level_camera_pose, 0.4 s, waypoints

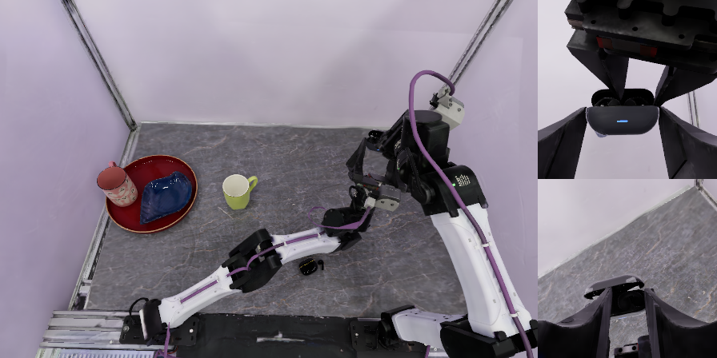R 288 542 459, 24 38 89, 86 35 -38, 31. L 267 568 453, 23 -77 60, 97 12 -22, 68. Camera 939, 1 84 54, 100 -1 0
R572636365524538589586535462031 L567642363523423560597512478068

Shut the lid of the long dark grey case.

R573633365525537590586535462031 L566642364523423560597512478045
